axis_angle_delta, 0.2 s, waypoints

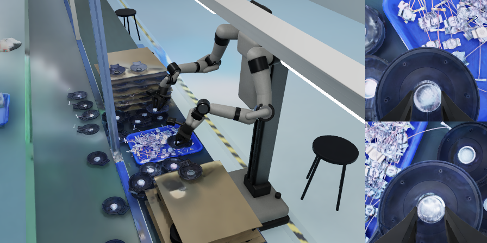R 529 -200 122, 42 21 -88, 44 -90 -1, 31. L 519 158 131, 42 -26 -87, -53 -85 0, 31. Base. Camera 970 1530 1245, -27 -78 -56, -94 33 0

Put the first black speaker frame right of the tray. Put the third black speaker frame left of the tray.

right position: -0.8 -0.1 -0.3; rotation: -0.03 0.02 1.00 7.1; gripper: 0.0
left position: -1.6 2.1 0.0; rotation: -0.08 0.01 1.00 1.5; gripper: 0.0
base: 0.0 0.0 0.0
